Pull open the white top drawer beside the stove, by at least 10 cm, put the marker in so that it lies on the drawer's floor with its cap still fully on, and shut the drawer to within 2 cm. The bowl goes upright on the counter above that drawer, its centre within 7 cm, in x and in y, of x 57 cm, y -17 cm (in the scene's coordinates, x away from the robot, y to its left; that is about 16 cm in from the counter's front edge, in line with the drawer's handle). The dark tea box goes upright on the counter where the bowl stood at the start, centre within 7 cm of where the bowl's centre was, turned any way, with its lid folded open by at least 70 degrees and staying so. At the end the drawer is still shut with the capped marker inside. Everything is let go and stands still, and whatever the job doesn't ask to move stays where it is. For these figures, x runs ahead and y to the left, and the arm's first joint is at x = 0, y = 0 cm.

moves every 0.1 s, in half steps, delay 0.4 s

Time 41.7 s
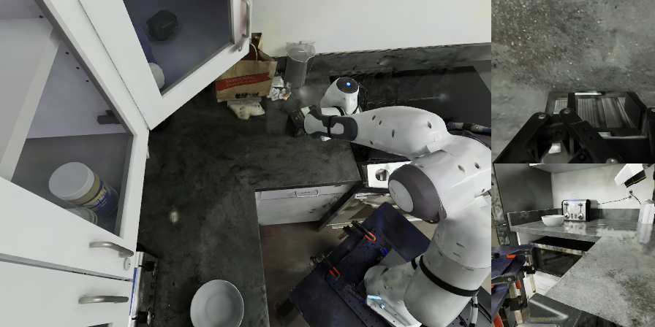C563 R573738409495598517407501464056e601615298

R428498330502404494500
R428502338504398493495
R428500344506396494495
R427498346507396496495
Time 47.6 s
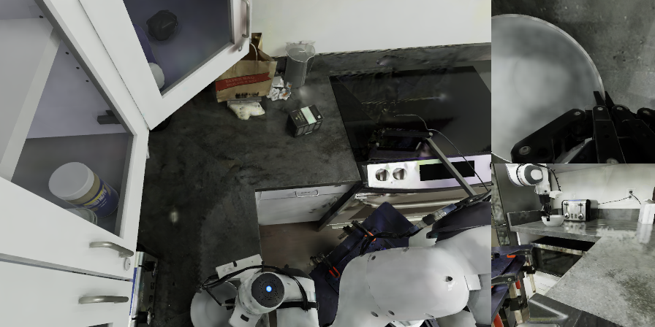C563 R497747248482598495594519529003e594607257

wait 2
R501470498
R502440499
R502442499
R508448500
R514464502
R518476503
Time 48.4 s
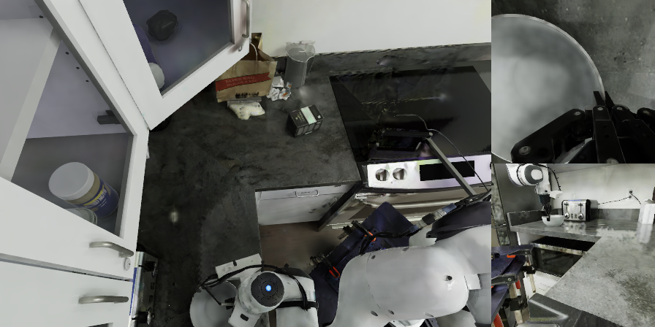C563 R496746248481598494594520529003e595606258

R518484503
R518486501
R516486503
R512488502
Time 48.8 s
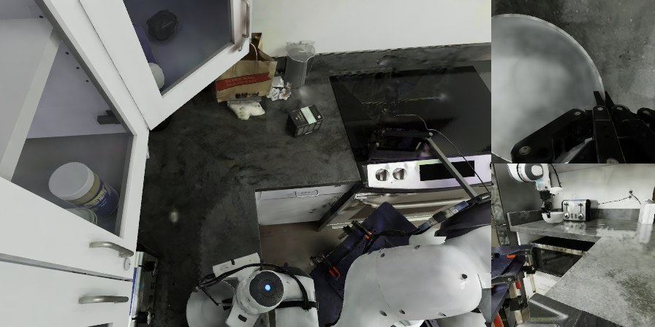C563 R494741248480598494594520529003e598605258

R510492503
R508498502
R506502502
R502504501
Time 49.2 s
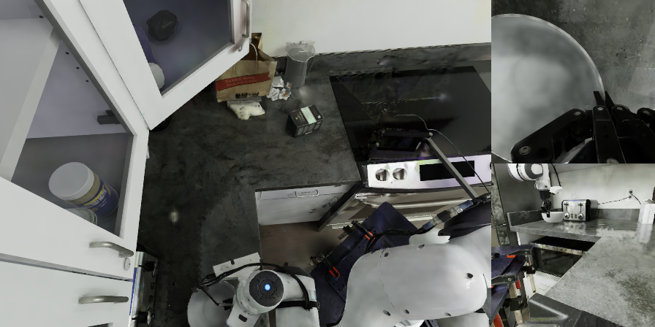C563 R496739248482598494594519529003e599605258

hold
hold
R496500501
R496500501
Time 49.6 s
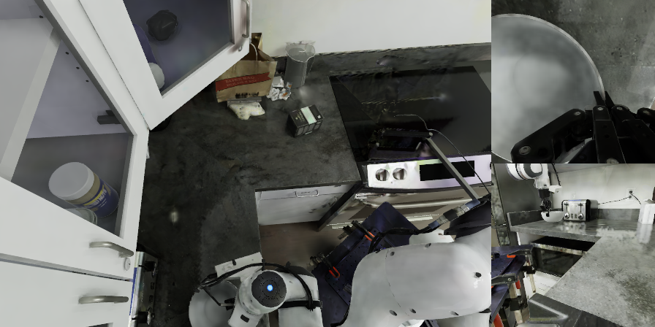C563 R497739248482598494594519529003e600604258

R496500501
R496500501
R496500501
R496500501
R496500501
R515496548500518500497
R534490596500534500497
R551486635499548502497
R567480652501554502497
R575478652501556502497
R577476645499556504497
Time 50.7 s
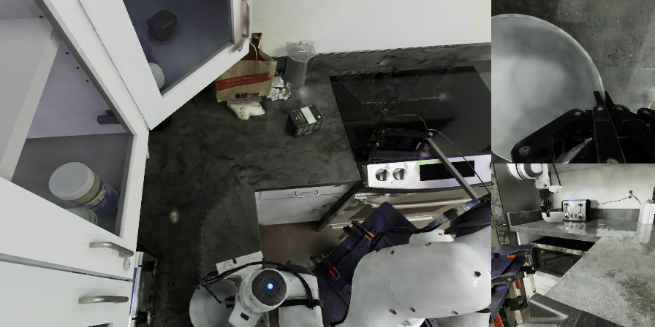C563 R498739253482598496596518522003e602604259

R579478639499558504497
R582480636499558504497
R585484632499560502497
R590488630499560502497
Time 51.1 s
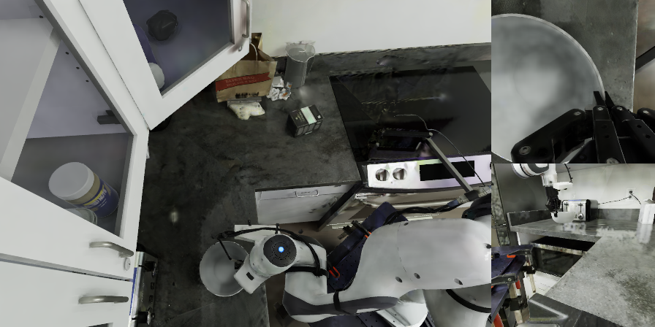C563 R506737278482598502598518494003e609602263

R595490627499560502497
R598492626499560502497
R603494621499560502497
R604496619499562502497
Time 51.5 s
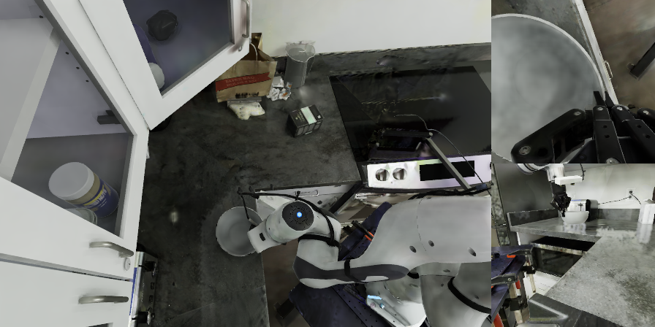C563 R518735302483598507591519463003e616601266

R610500615499562502497
R611502611499562502497
R613504609500562500497
R613506609500562500497
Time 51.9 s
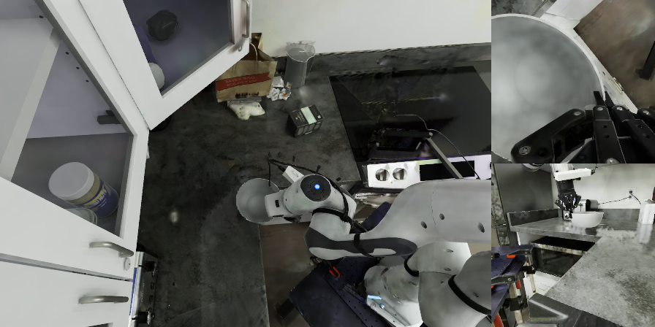C563 R533735323486598513575519436003e621601267

R609508608499560502497
R607512610500558500497
R593524607500548500497
R578536607501538498497
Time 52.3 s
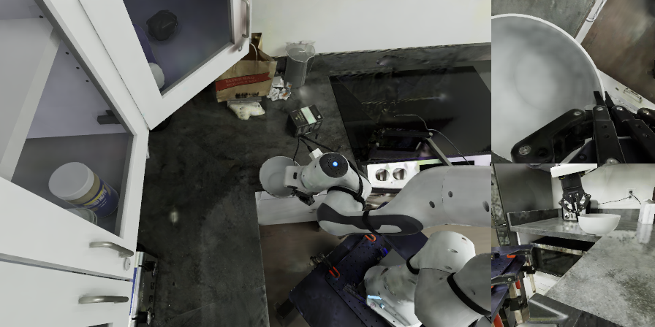C563 R551735342491598517550519415003e624601268

R558552599501524498497
R544564591501514498497
R520562565
R507552546
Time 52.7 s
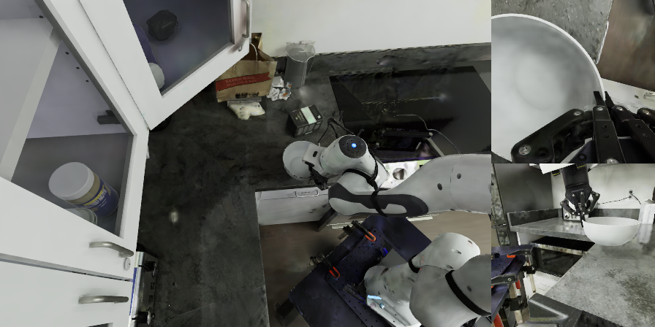C563 R568736356495598518525519405003e624601271

R497538530
R494524521
R491514516502496501527
R492510514501496502527
